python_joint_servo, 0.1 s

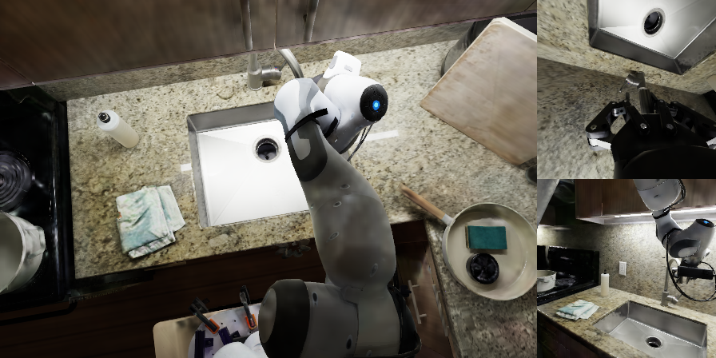R joints -55 28 36 -106 26 154 -65, 705 -240 236, 56 20 -81, -32 95 1, 46. Camera 276 -63 1115, 21 -4 -98, -18 -98 0
arm.servo_j([-0.955, 0.484, 0.620, -1.855, 0.454, 2.696, -1.131])
arm.gripper.move(0.046)

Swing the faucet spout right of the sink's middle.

arm.servo_j([-0.955, 0.579, 0.615, -1.716, 0.404, 2.627, -1.177])
